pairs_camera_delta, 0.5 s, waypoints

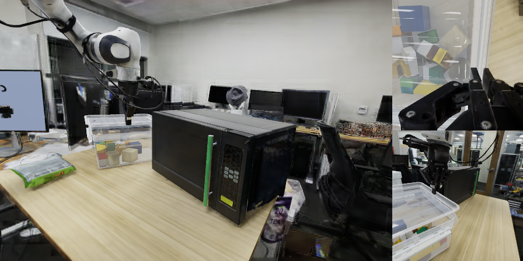R -283 -37 788, -11 94 31, 51 33 -80, 10. Camera 363, 6 -97 -23

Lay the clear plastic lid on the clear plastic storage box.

position x=+14 y=+18 z=+4 rotation rx=-0.2 ry=+0.5 rz=+0.0 grip=-10
